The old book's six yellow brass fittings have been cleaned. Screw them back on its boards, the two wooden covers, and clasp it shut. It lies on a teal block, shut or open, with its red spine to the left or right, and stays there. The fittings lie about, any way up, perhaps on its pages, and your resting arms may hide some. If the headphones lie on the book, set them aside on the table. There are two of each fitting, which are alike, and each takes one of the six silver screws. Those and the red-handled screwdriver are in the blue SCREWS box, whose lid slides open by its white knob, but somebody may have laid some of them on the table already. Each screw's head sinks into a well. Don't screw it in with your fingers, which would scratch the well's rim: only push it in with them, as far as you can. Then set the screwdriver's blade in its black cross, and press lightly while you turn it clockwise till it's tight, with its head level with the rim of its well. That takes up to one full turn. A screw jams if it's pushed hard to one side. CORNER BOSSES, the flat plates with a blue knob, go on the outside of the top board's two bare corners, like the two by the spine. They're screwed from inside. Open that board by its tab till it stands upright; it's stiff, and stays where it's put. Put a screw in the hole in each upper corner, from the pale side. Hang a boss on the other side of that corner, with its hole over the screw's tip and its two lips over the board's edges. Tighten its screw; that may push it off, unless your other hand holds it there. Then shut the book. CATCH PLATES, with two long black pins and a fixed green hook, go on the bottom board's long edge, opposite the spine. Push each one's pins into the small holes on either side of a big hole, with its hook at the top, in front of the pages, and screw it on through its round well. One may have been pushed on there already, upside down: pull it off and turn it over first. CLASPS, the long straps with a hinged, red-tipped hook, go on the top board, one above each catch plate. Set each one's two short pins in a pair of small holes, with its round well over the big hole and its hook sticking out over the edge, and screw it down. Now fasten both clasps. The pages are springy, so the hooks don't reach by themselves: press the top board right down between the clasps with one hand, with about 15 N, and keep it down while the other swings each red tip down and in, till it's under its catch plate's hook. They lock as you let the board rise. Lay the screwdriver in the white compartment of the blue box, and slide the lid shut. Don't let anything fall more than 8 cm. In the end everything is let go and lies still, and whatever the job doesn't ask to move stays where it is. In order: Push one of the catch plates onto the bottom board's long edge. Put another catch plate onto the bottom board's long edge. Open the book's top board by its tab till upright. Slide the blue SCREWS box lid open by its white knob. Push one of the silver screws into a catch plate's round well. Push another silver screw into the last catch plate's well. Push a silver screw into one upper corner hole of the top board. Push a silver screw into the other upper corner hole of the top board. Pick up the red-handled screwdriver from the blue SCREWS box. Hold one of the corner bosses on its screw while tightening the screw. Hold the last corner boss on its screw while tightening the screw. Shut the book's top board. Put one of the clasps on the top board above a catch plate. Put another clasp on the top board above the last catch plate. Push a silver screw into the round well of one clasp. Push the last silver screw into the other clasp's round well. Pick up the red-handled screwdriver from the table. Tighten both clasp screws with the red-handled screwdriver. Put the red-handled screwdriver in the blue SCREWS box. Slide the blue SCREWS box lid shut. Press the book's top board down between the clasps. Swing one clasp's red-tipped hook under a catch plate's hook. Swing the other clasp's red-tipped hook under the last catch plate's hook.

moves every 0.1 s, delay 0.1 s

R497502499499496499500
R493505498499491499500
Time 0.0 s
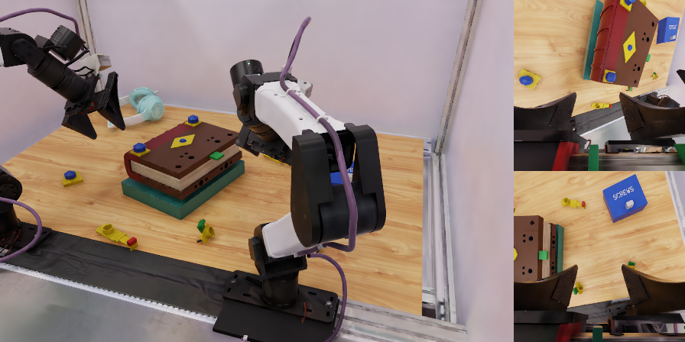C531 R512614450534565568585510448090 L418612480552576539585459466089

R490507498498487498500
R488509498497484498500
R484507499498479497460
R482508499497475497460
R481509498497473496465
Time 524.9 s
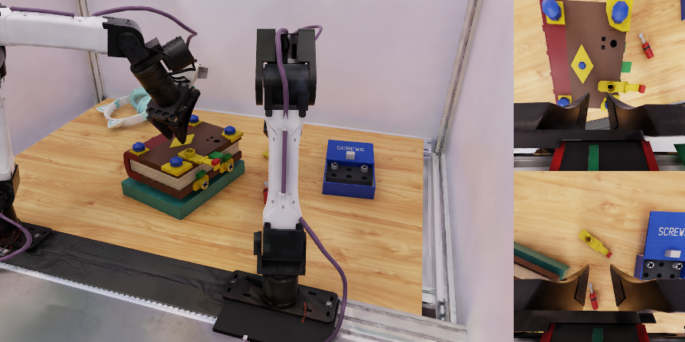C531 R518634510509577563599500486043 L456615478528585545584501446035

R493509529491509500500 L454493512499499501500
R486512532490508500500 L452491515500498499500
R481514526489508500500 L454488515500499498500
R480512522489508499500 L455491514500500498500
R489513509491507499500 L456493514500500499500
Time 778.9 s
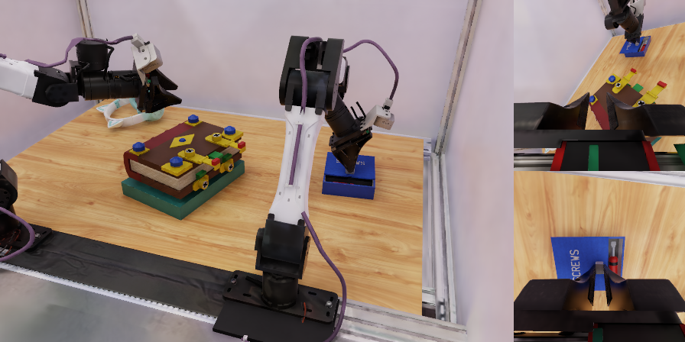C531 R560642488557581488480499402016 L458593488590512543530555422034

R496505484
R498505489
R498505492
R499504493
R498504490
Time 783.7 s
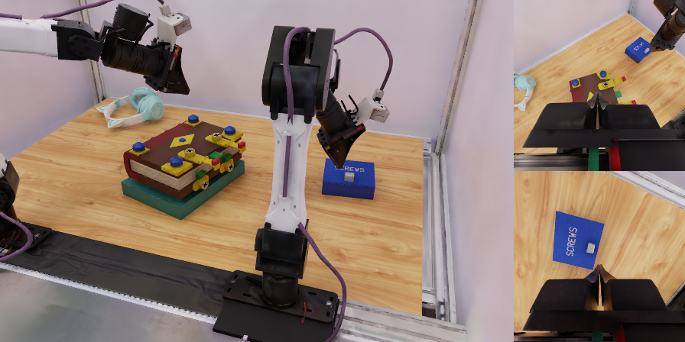C531 R550632474555583506509501400000 L464590488567543560563508423000

R479467527518468494500 L493522497474481507500
R478467528518468494500 L492523497473481507500
R477468526518468494500 L492523497473481507500
R477468526518468494500 L490524497473481507500
R476467526519467493500 L491525495473482507500
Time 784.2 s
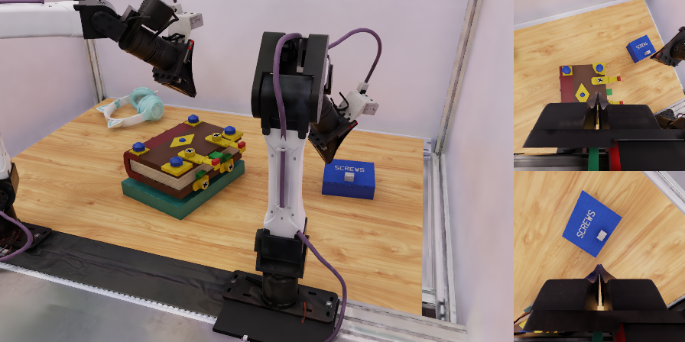C531 R542628475548581534543512410000 L467593488554563556578487439000

R476467526519467493500 L491525494473483507500
R477466526519468493500 L492526493473483507500
R480465525520469494500 L491526492473483507500
R479465524520469494500 L491526491472483507500
R478466523520468494500 L491527490472483507500
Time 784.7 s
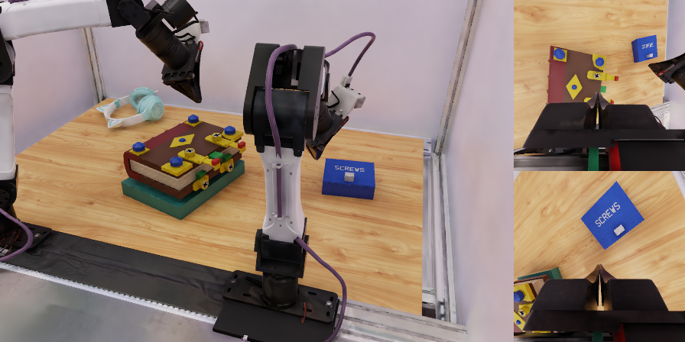C531 R536626476535577553566519428000 L469597489544577547588476458000

R476465523520468493500 L492528490472483507500
R477465523520468493500 L492529490472483507500
R477465522521468493500 L492530489472483507500
R477464521521468493500 L492530489472483507500
R477464520522468493500 L492532488472483507500
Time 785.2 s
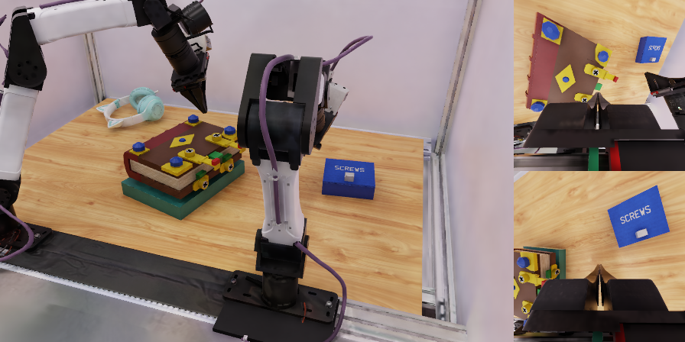C531 R527624477513571569587525458000 L472605489534590529594469486000

R476464519522468493500 L492532487472483507500
R475464518522468494500 L491537486472483508500
R475465517522468494500 L491539485471483508500
R474467517522467494500 L489536485479488508500
R474470517521467494500 L488531485486493507500
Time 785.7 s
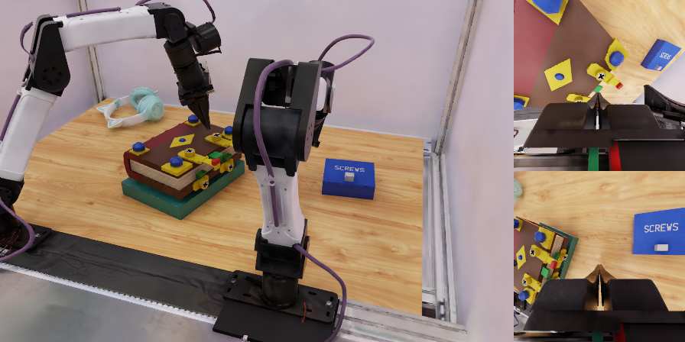C531 R520621478489564576595529490000 L473617489527596510595472512000

R474466518523467493500 L486522485492497506500
R475462519524467493500 L488514488495498505500
R475464517523467494500 L491504492496499503500
R474466515522467495500 L491499493497499502500
R472465515523467495500 L490499493497499502500
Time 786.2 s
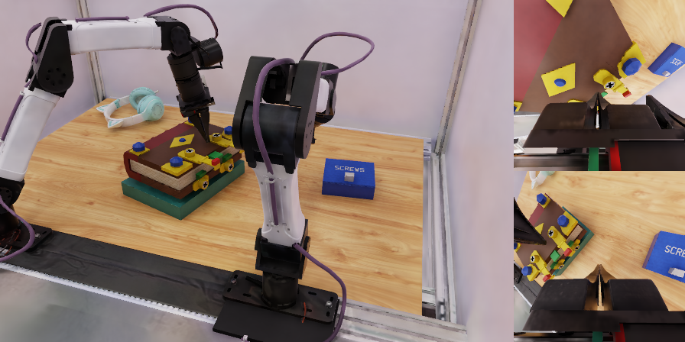C531 R512620479464556575593529523000 L472622488523597506596476516000

R469464514523466495500 L491499492497499503500
R469465513523466495500 L491499493497499503500
R468467511523465495500 L492497494498499502500
R469469510523466496500 L492497495
R468471508522466496500 L493498496
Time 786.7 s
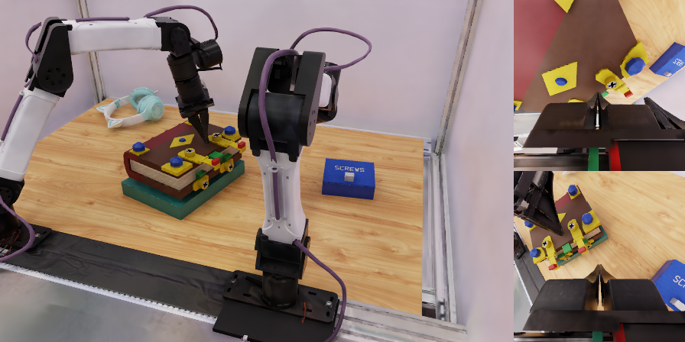C531 R505618480442548566581524554000 L471623487522597504596477517000

R467472507522466497500 L496498497
R467472506522465497500 L498501499
R468474505522466498500 L499503500
R468475504521466499500 L500502500
R467477502521466500500 L500502500
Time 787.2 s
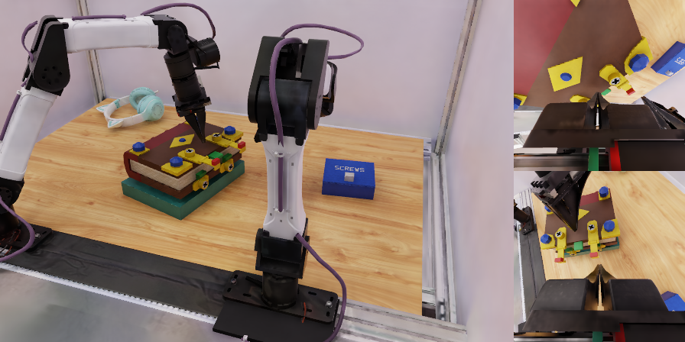C531 R498616481424543548559515579000 L470622486521598504596478517000

R468478501520468500500
R473478500518475501500
R480482499515483501500
R486485500514489502500
R489487503513492502500
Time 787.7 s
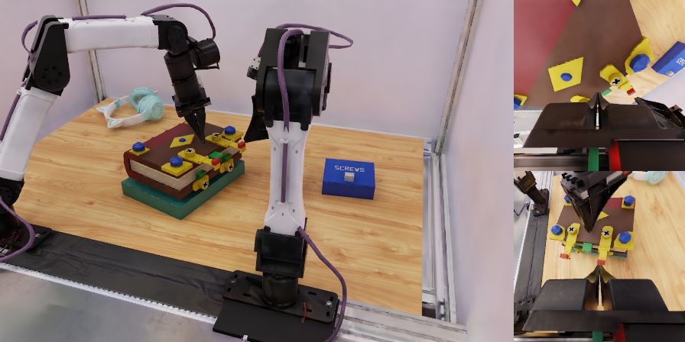C531 R493616480415542533540508591000 L469622486521598504596478517000

R490489505512493502500
R491492504511494502500
R491495504510495502500
R491494504509496502500
R491491506510496502500
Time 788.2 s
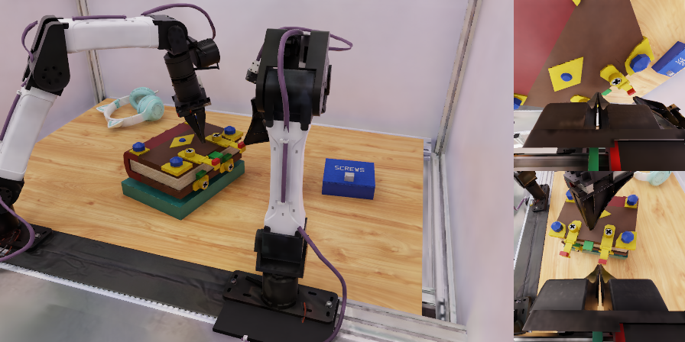C531 R493618479415542532538507592000 L469622486521598504596479518000

R491487508511495502500
R491486508510496502500
R491485507510495502500
R491486507510495502500
R492486506509496502500
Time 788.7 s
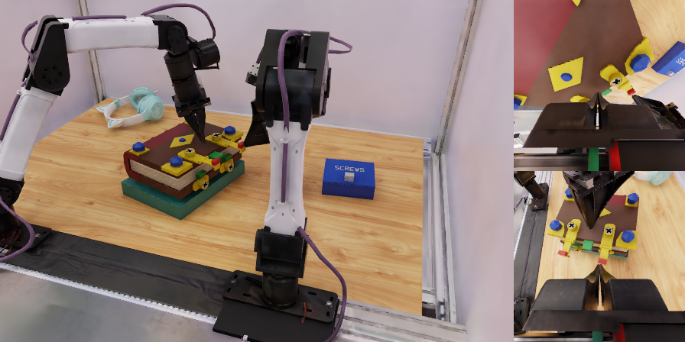C531 R492618480415541532537505593000 L469622486521598504596479518000

R493487506508497502500
R495489504506498501500
R498491503504499501500
R500493501
R500495501
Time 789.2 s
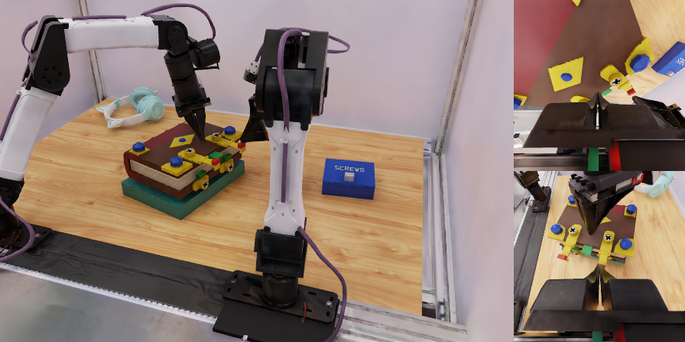C531 R491616481413538532535500594000 L469622486521598504596479518000

R501496501
R501497501
hold
hold
hold
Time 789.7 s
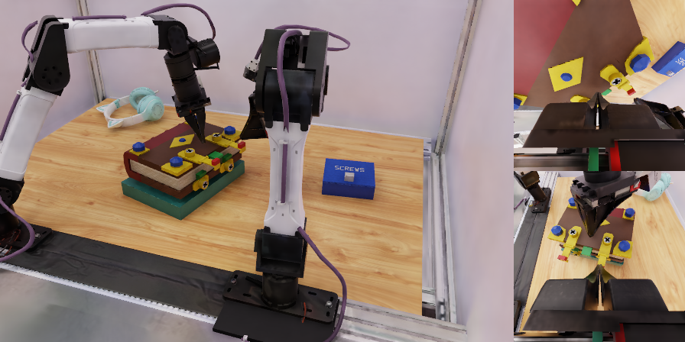C531 R491615482413537533534498594000 L469622486521598504596478518000

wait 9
L501505498500501501500
L502510495
L502514495501502501500
L502516494501503502500
L497519493500503505500
L491526493499503509500
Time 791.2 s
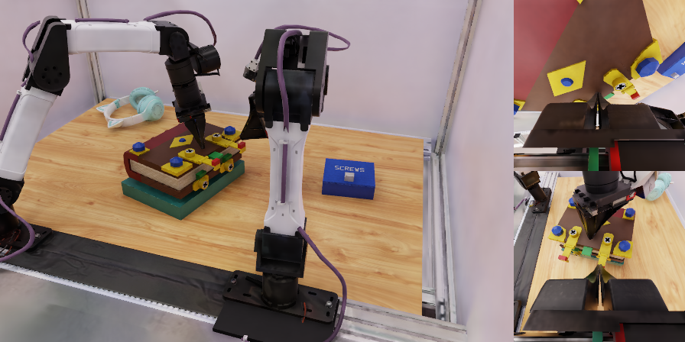C531 R490615482413537532534499594000 L469625485520598503596480518000

L486533492498503512500
L481540492498503515500
L477547491497504519500
L473552491497504521500
L473550491497504521500
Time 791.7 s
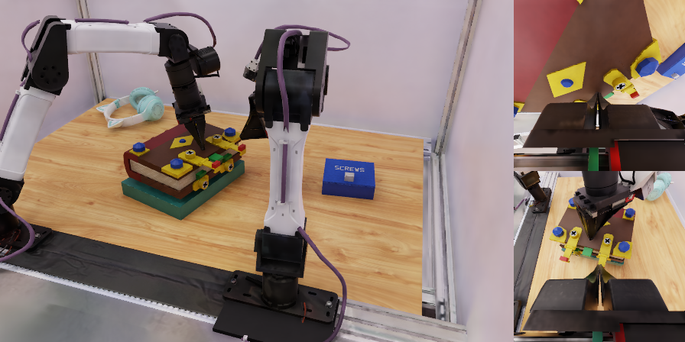C531 R490615482413537532534499594000 L469626485520598503596479517000

L470555491497504523500
L468556490497504525500
L466559490496504526500
L465561490496504527500
L465561490496504527500
L464563491497504527500
L464563491497504527500
L464563491497504527500
L464563491497504527500
L464563491497504527500
L464563491497504527500
L464563491497504527500
L464563491497504527500
L464563491497504527500
L464563491497504527500
L464563491497504528500
L464563491497504528500
L464563491496504528500
L464561491497504527500
L500500500500500500500
L500500500
L498505499
L497506498499500503500
L490513501498499506500
L483520504498498510500
L479526503497498512500
L476532500497499515500
L477531500497499515500
